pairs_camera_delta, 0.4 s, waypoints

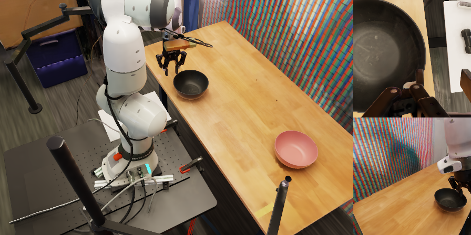R -23 -207 1364, 0 83 56, -93 21 -31, 42. Camera 1079, 0 -62 -79

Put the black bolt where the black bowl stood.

position x=-102 y=+79 z=+2 rotation rx=-6.3 ry=+0.9 rz=-15.3 grip=-1
